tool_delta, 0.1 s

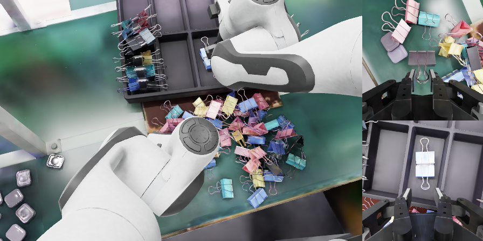R 115 770 511, -11 97 22, 95 3 32, 39. L -16 823 187, -14 99 4, 19 -1 98, 22. Camera 936, 0 93 37, 100 0 0

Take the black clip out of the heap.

R497504500498499500499 L498496497500499501478
